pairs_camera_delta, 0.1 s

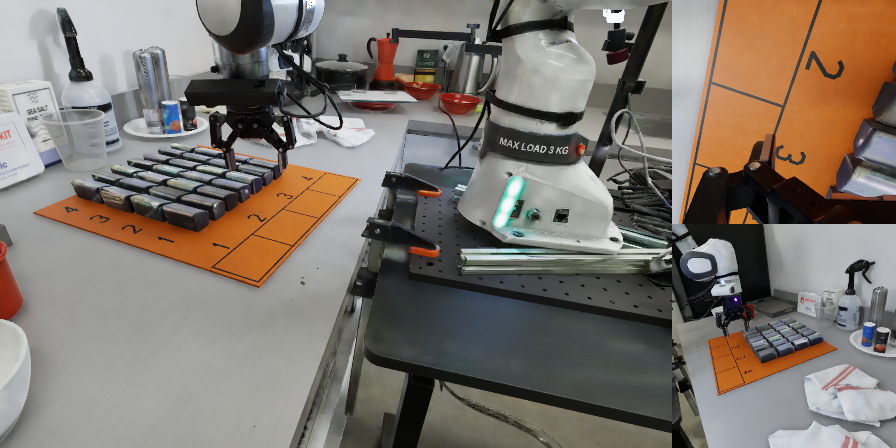R -142 -97 700, 2 85 53, -99 -3 10, 88. Camera 350, 5 -87 -50

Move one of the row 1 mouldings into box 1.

position x=-16 y=-18 z=+45 rotation rx=+13.9 ry=+8.2 rz=+11.6
